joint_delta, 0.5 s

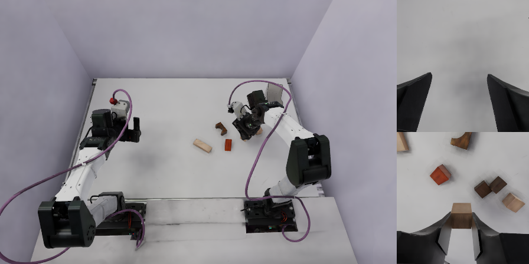R joints 11 91 65 -47 -13 -35, 311 -229 100, 25 27 -93, 74 -67 1, 30. L joints 1 60 40 -19 12 6, 306 277 154, 76 -20 -61, -22 -97 5, 91. Camera -177 15 940, 51 -4 -86, -2 -100 3

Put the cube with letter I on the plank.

R646546562514544625470
